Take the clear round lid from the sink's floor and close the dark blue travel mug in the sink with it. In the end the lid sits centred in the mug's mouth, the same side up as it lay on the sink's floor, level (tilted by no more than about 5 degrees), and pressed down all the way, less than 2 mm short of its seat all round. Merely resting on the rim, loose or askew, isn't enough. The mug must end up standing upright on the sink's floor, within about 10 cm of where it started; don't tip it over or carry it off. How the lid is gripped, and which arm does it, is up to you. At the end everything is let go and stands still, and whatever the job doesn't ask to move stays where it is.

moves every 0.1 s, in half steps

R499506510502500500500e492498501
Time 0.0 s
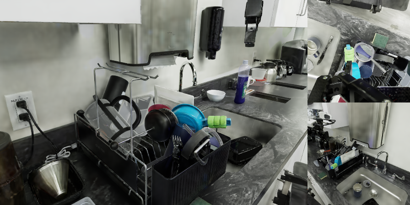C520 R556511378496599484457484411088e656439319

R493524541508498495500e470490504
R487554589517496493500e437480513
R483590644527490486500e396472528
R487626686532482479500e362468551
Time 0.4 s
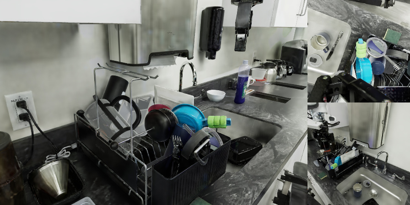C520 R554516386498600491457491410088e651438320

R493660711532472475500e338472583
R499690721528460474500e331484618
R500644658517468481500e375494598
R504658648511462483500e385508621
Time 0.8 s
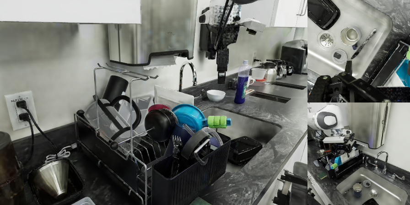C520 R555541416509599507470510405088e630435332

R501670644507452489500e401526644
R499696644504442496500e411544672
R498718629498440502500e429562694
R490720603493440513500e456578702
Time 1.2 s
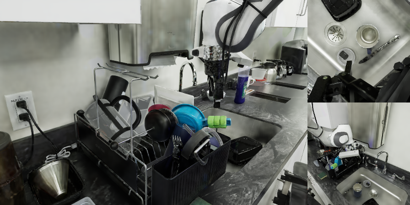C520 R557571435510599513497513401088e616440354

R476704574490444521500e487588696
R464666547490452527500e509586668
R456618530494462527500e520574629
R460570521498474522500e521554585
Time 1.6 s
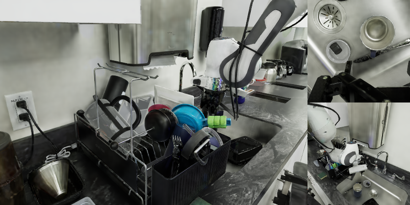C520 R555597441497600508517509402088e615450377

R469530516501484514500e514532547
R479506516503490508500
R485492513502492504500
R489490513502494502500
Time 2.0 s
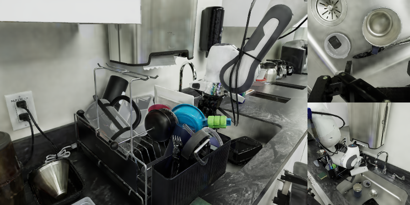C520 R553600442493599508520509403088e617454382

R495492510502494502500
R499494510
R501496508
R500498506
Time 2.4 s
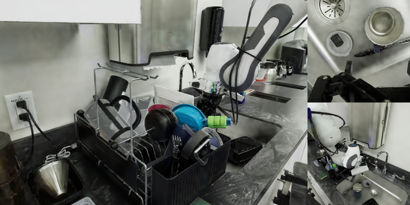C520 R552599443492599508522510403088e617454382

hold
hold
hold
hold
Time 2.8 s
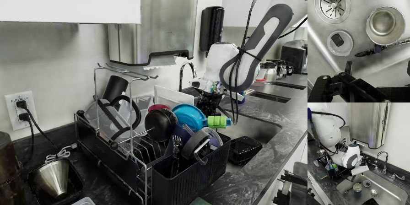C520 R552599443492599508523510403088e617454383

hold
hold
hold
R497516508500496498484
R493530517500490498484
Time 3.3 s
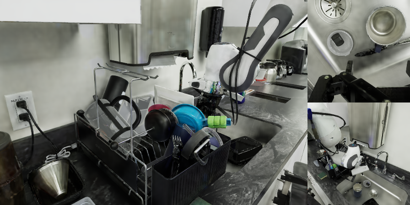C520 R552600443491599508523510403085e617454383

R487552533500480494471
R482570548499472492482
R484566545499474492485
R476570552499476492476
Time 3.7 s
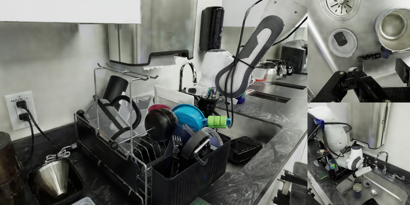C520 R550607448493599507536510407056e616462390

R475572558501476492485
R471574564501474492486
R476560552501480492500
R474564554501478492500
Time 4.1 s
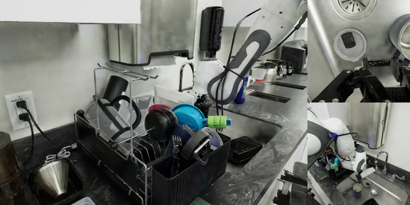C520 R547616456494600507547509412041e613472398

R475568558501476492500
R471572562501474492500
R476560552501480492500
R478562546501478492500
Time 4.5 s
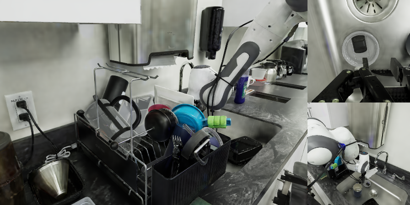C520 R544625463496600506556508418041e611482403

R479558540501476492500
R481552536501476492500
R484542529501480492500
R488538523501484492500
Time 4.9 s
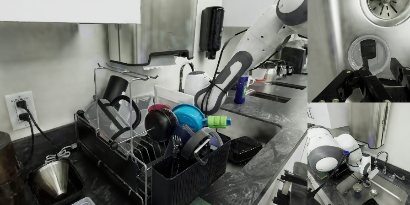C520 R542632468498600506565506424041e609490406

R489532517502486494500
R491530513502488494500
R493524511502490494500
R495524508502492494500
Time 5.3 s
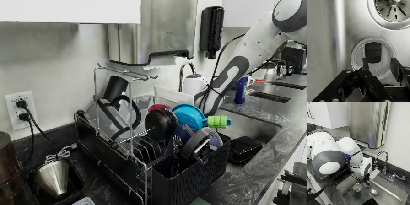C520 R541635469498600506569506427041e608494407

R494522506502496496500
R494520504502496496500
R496518504
R496516502
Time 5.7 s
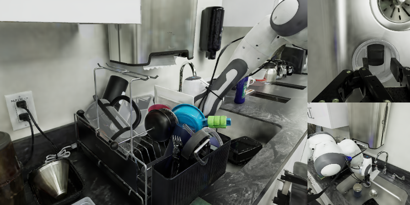C520 R541638470498600506570505428041e607497407

R498512502
R498508500
R498506500
R498504500
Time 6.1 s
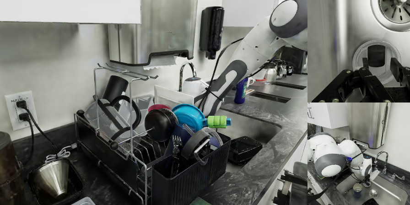C520 R541639471498600506570505429041e607498407

R498504500
R498504498
hold
hold
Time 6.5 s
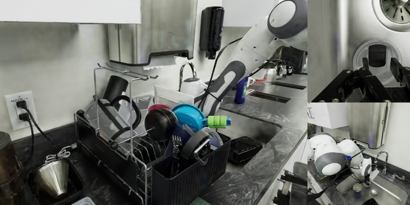C520 R540639470500600507571505430041e605498407

hold
hold
hold
hold
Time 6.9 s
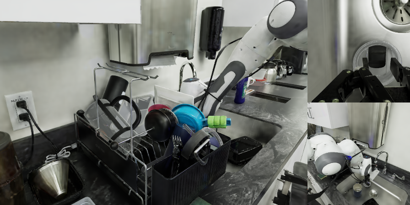C520 R540639471500600507571505430041e605498407

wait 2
R498506498
R498512500498500498500
R498518500496498498500
R496520500496496498500
R494516500496494498500
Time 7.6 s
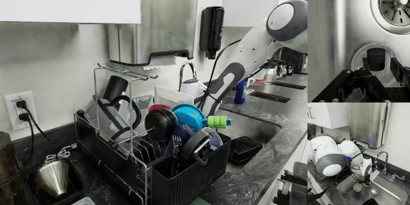C520 R541641471502600506571503430041e605499407

R492514499
R490512499
R490510499
R490510499
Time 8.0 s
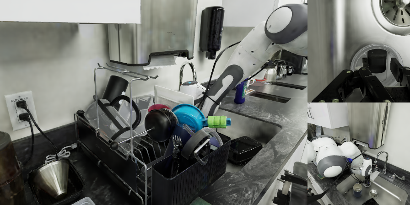C520 R541643471503600505572502430041e604501407

R492510499
R492510499
R492506499
R492504501
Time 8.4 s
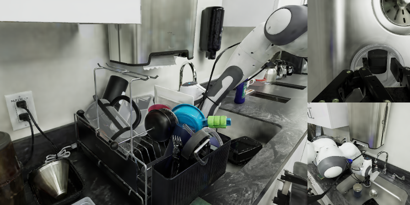C520 R541644471503600505572502430041e604502407

R494504498
R494504498
R494504498
R494504498
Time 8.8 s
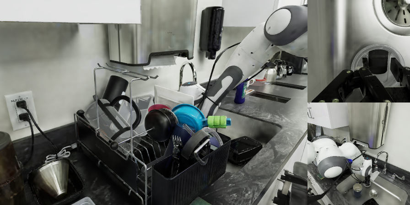C520 R541644471503600505572502431041e604502407

R494504498
R494504496
R496504496
R496504496
R496504496
R496504496
R498504496
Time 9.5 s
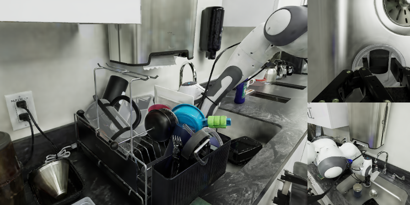C520 R541644471502600505573502431041e604503407

R498504498500500502479
R500506498500500502479
R502506498500500500481
R506506500500500500489
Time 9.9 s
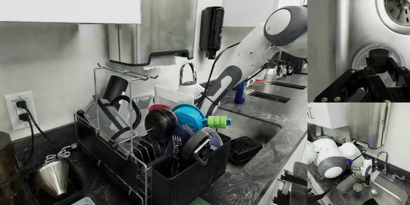C520 R540644471502600505573502431030e604503407

R506506500500500500490
R506506500500500500490
R506492500
R506480500
R508454497502510504490
R508428497504520506490
R519392482509534509490
R535360465511544509490
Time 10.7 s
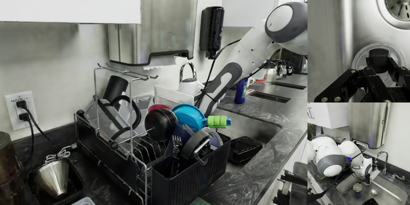C520 R538640472499600506568505427030e604501407

R557346439513552511490
R564376443508540505490
R579380428508542505490
R590386417508540505490
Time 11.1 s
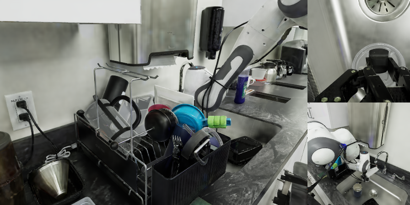C520 R540623467495599511550512414030e607482402

R579410428508532503490
R588404419508530503490
R590410419506522502490
R595412412506516502490
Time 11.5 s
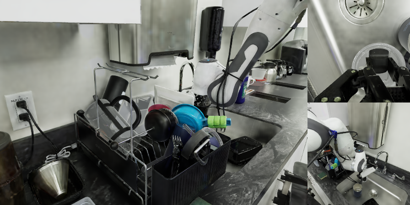C520 R547615458495599514540515410030e610469395

R596418414504512500490
R592428419504510500490
R584440425504508500490
R573450434504506500490
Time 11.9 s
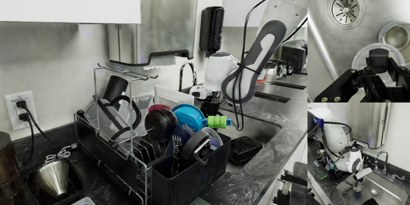C520 R556608449495599514538515409030e614460388

R564456443504506500490
R556462451504506500490
R551466460506506502490
R547468466506506502490
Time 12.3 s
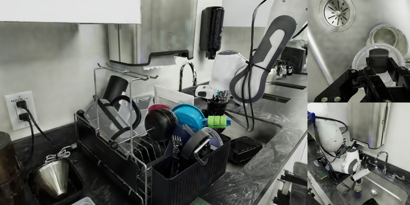C520 R560607444495599513538514409030e615456385

R544470468506506500490
R540470473506506500490
R538470475506506500490
R538470475506504502490
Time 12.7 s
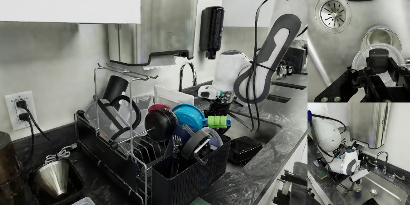C520 R562606442495599513538514408030e616455383

R536472477506504502490
R534472479506504502490
R533474483506504500490
R531474486506504500490
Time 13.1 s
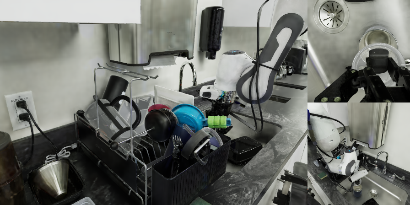C520 R563606440495599513538514409030e616454382

R529474488506506500490
R527474488506506500490
R525476488504504500490
R517480489
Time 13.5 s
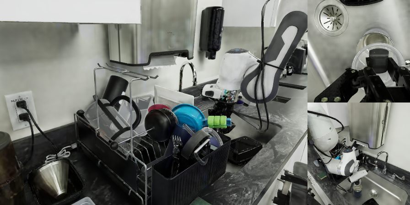C520 R566604440496599515537516408030e617452380

R511488493
R502494496
hold
R494504500
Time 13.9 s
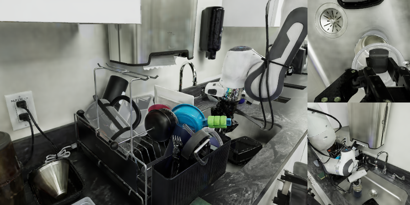C520 R567602439496599516536517408030e618450378

R494506502
R494506502
R494506502
R496506502
R496506504
R498506504
R496504504
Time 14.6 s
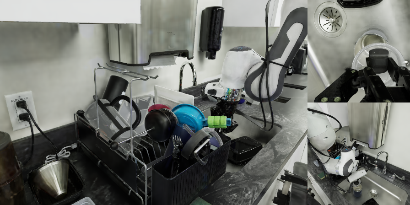C520 R567602438496599516536516408030e618450378

R496504506
R496502506
R496500504
hold
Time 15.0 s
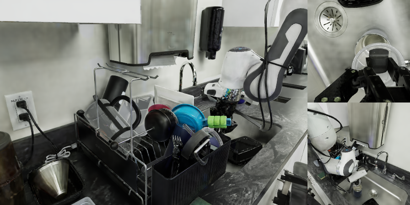C520 R566603439495599516536516408030e618451379

hold
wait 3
R499514508
R495526516
R494542523
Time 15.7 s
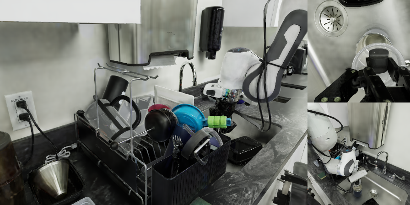C520 R566604440495599515536516408030e617452380

R494554527
R494556521
R491552517
R493542511
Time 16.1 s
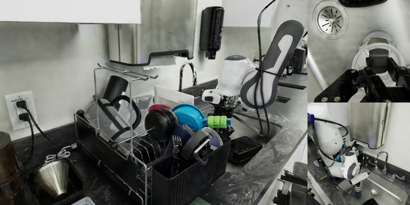C520 R566611442496599515537515408030e615457385

R493532509
R495522508
R496516506
R498514506
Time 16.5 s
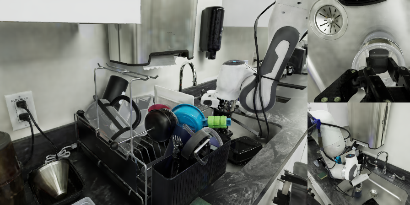C520 R565614442496599514537515408030e613459388

R498514504
R498514504
R498514504
R502512500
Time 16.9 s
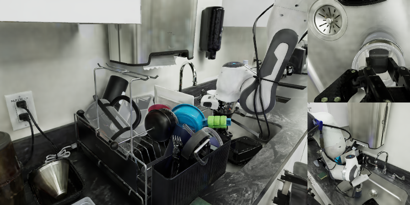C520 R565616443496599515537515408030e612461389

R504512498
R508510495
R508508493
R507508491
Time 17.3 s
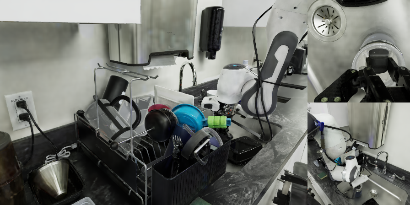C520 R566618442496599515537515408030e612462389

R507508491
R505510492
R503510492
R504514494496502496490
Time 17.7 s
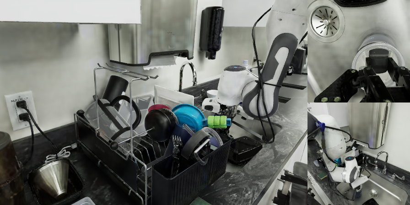C520 R567619442496599515537515408030e611462390

R502516498489502491490
R504518500485502487490
R504518504481500485490
R504522504479498484490
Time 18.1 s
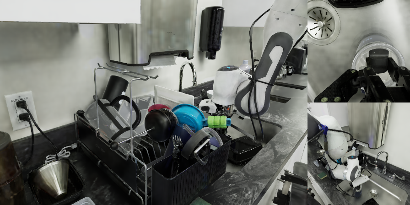C520 R567621442501600509536508407030e613464392

R506526504477498484490
R504524502483498487490
R504520500487498493490
R506518498492498497490
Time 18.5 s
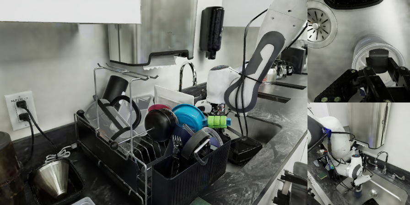C520 R566622442507600503536500407030e614466394

R506516496494498498490
R506516496
R506516496
R506516496
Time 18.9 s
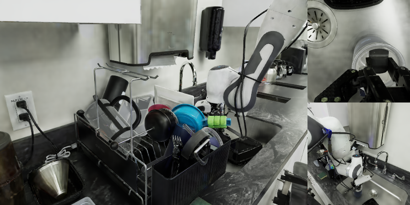C520 R566622442507600502537499407030e614466394

R506516494
R506516494
R506516494
R506516494
R506516494
R506516494
R506516494496500498514
R506516494496500498511
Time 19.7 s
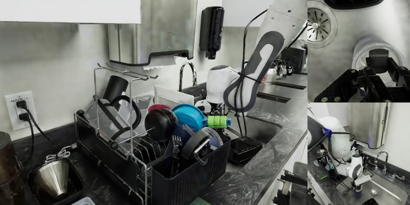C520 R566622443507600502537499407034e614466394

R506514494496500498511
R506512494
R507512491
R507510491
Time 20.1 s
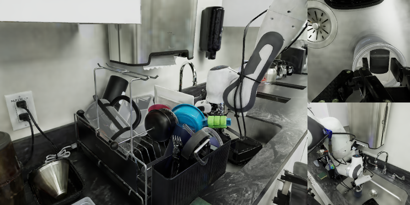C520 R566622443507600502537499407041e614466394

R507494491
R507480491
R509454491496500498540
R511428493498498498540
